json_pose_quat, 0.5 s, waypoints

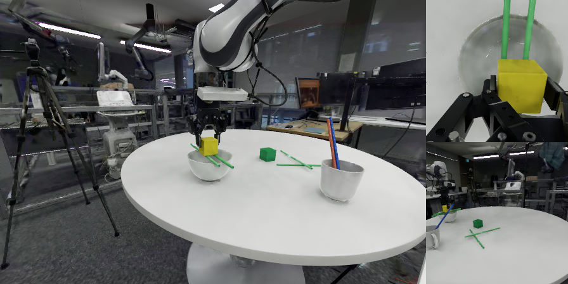R 622 291 122, 0 0 -100, 15 99 0, 57. Camera 169 570 271, 81 -53 -26, -55 -84 1
{"arm": {"position": [0.622, 0.291, 0.122], "rotation": [0.002, -0.074, -0.997, 0.002], "gripper": 0.057}}

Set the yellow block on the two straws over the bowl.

{"arm": {"position": [0.621, 0.291, 0.158], "gripper": 0.074}}
